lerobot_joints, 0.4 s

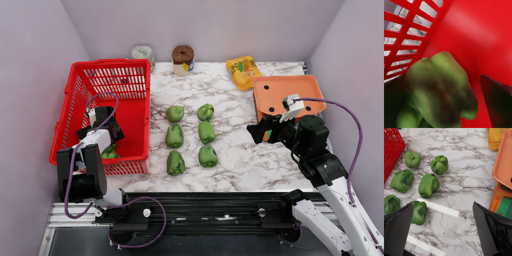R joints 19 38 44 -24 -7 9, 244 -189 271, 85 43 -31, 38 -90 -20, 87. L joints 11 85 39 -12 -26 -15, 285 428 45, 38 52 -76, 59 -77 -24, 103. Camera -159 45 959, 49 0 -87, 0 -100 0
{"right_j1.pos": 19.4, "right_j2.pos": 37.7, "right_j3.pos": 44.1, "right_j4.pos": -24.1, "right_j5.pos": -6.5, "right_j6.pos": 9.5, "right_grip.pos": 84, "left_j1.pos": 10.5, "left_j2.pos": 85.3, "left_j3.pos": 39.0, "left_j4.pos": -12.3, "left_j5.pos": -26.3, "left_j6.pos": -14.9, "left_grip.pos": 99}

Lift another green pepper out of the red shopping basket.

{"right_j1.pos": 18.1, "right_j2.pos": 37.9, "right_j3.pos": 44.0, "right_j4.pos": -23.5, "right_j5.pos": -10.1, "right_j6.pos": 9.4, "right_grip.pos": 86, "left_j1.pos": 10.6, "left_j2.pos": 85.2, "left_j3.pos": 38.9, "left_j4.pos": -15.4, "left_j5.pos": -26.3, "left_j6.pos": -15.7, "left_grip.pos": 39}
